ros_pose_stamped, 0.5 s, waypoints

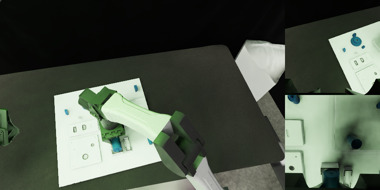R 289 45 51, 6 -1 -100, 5 -100 1, 29. L 327 350 208, 65 -25 -72, -34 -94 2, 51. Camera 14 -4 827, 50 -9 -86, -19 -98 0
right_pose: {position: {x: 0.2888, y: 0.0451, z: 0.0511}, orientation: {x: 0.999, y: 0.027, z: 0.030, w: 0.005}}
right_gripper: {position: 0.0290}
left_pose: {position: {x: 0.3270, y: 0.3498, z: 0.2078}, orientation: {x: 0.914, y: -0.158, z: 0.366, w: 0.075}}
left_gripper: {position: 0.0511}

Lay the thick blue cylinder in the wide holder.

right_pose: {position: {x: 0.2884, y: 0.0479, z: 0.0410}, orientation: {x: 0.996, y: 0.028, z: 0.084, w: -0.004}}
right_gripper: {position: 0.0000}
left_pose: {position: {x: 0.3270, y: 0.3497, z: 0.2079}, orientation: {x: 0.914, y: -0.158, z: 0.366, w: 0.076}}
left_gripper: {position: 0.0506}
